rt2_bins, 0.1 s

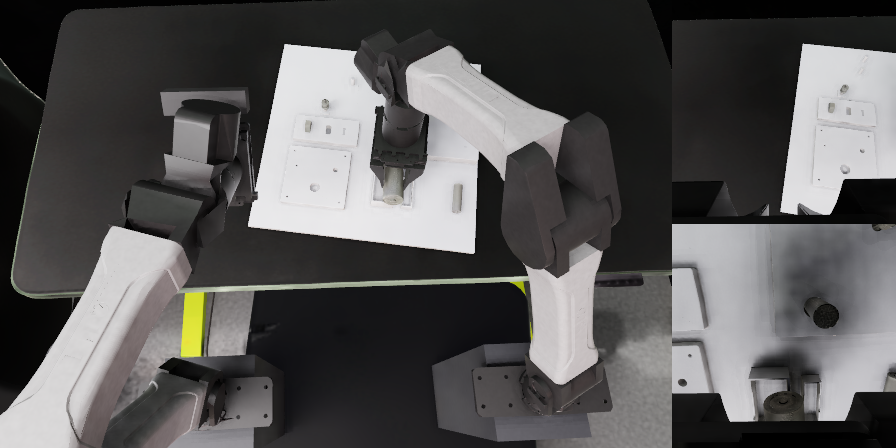R 329 -51 56, 0 -3 -100, -18 -98 3, 30. L 295 188 160, 70 1 -71, -1 -100 -2, 25. Camera -8 54 786, 35 -1 -94, -4 -100 0

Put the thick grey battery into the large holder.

0 128 127 128 128 128 128 255 128 128 128 128 128 128 168
